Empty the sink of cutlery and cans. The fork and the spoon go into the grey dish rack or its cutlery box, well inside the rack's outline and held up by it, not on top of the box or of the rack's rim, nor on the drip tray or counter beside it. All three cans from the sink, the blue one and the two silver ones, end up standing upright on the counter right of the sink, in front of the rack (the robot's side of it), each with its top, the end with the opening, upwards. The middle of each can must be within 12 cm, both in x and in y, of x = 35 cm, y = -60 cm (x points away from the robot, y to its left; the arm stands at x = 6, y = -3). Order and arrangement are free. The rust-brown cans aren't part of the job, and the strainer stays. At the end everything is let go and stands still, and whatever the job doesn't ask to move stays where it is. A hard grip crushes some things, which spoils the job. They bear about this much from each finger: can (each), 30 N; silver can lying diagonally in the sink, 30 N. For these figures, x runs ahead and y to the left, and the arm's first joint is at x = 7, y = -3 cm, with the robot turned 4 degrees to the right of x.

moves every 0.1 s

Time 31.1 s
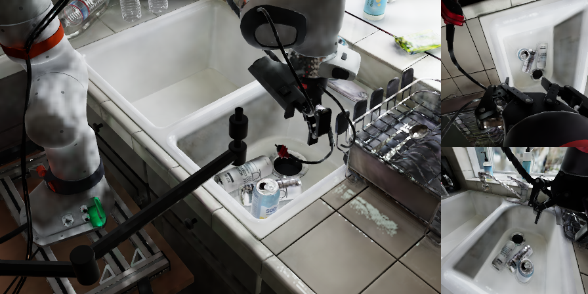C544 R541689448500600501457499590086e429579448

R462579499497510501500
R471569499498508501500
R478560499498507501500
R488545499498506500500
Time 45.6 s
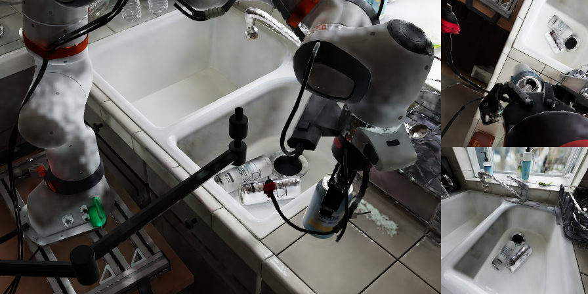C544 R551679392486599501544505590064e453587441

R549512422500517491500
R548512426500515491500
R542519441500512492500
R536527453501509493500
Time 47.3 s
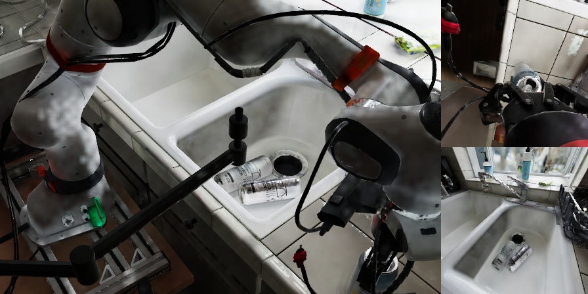C544 R566691365497600502561501579064e471600431

hold
hold
hold
hold
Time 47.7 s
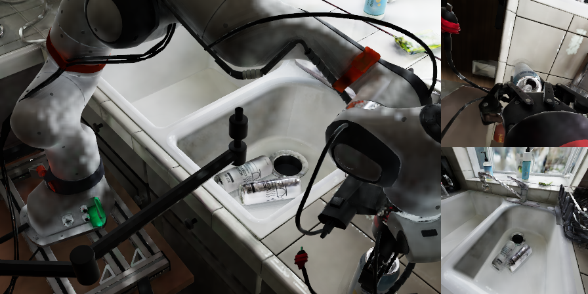C544 R566691365497600502561500579064e471600431

hold
hold
hold
R499500500500500501521
R499500500500500501521
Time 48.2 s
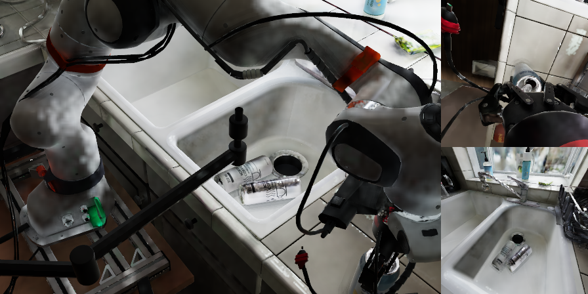C544 R566691365497600502561500579071e471600431

R499500500500500501518
R498500500500500501509
R498500500
R498499500
R498499501
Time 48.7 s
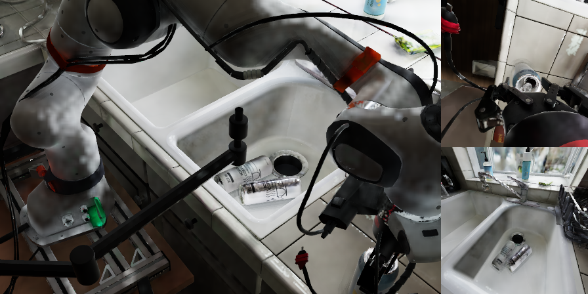C544 R566692365497600502561500579085e471601431

hold
hold
hold
hold
R499490499
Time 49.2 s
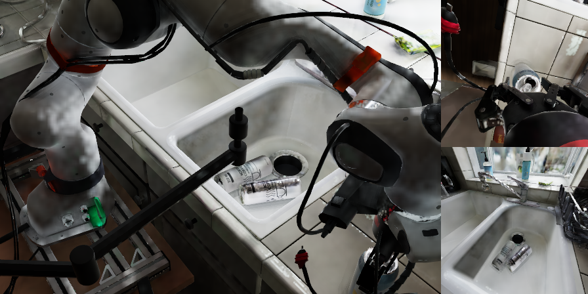C544 R566691365497600503561500579085e471600431

R500479499
R498459503
R496442507499499500500
R489439522497498501500
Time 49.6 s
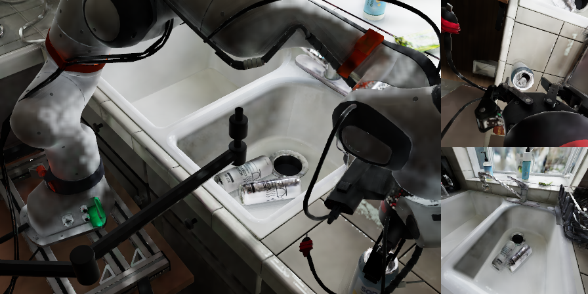C544 R567681367497600503559500580085e469599432

R483442536496496501500
R476462559494494502500
R470481576493493503500
R462500589492492504491
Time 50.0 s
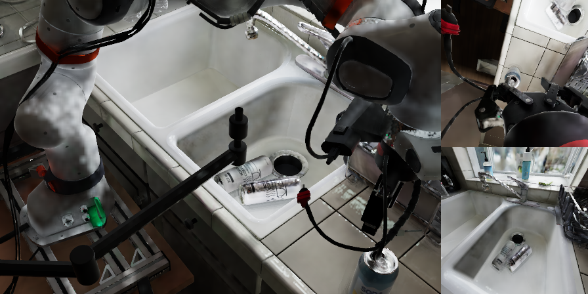C544 R563668381493600497554506584084e461592438

R459510594492491503491
R457517594493489501494
R455520592494488500500
R454527588495487498500
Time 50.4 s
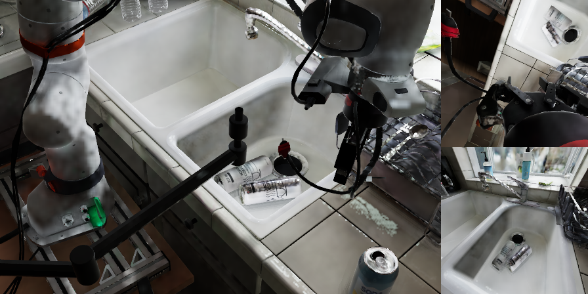C544 R556670405489599489544514588076e449585445

R454533585496486497500
R456542580498484496500
R457550576500482496500
R459559569503481495500
